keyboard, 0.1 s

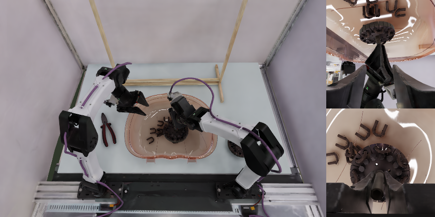R 29 875 453, -34 79 51, 90 11 43, 15. L -116 785 479, 40 91 -8, 22 -1 98, 43. Camera 976, -3 85 52, 100 4 0

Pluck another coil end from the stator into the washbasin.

R> a4 r9 w2 i2 x15
